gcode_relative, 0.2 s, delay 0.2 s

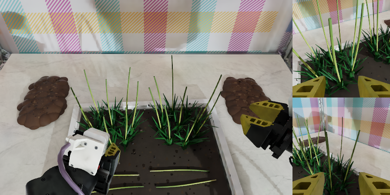R 285 -228 192, 69 72 -1, 72 -69 -1, 36. L 245 91 139, 93 -28 -23, -31 -94 -12, 38. Camera -30 -1 585, 68 -1 -73, -1 -100 0

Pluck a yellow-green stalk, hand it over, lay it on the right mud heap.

T1 G91 G1 X0.0 Y0.0 Z0.0 A0.0 B0.0 C0.0 S36.1
T2 G91 G1 X-0.3 Y-0.6 Z0.8 A-0.2 B-0.2 C0.1 S35.7
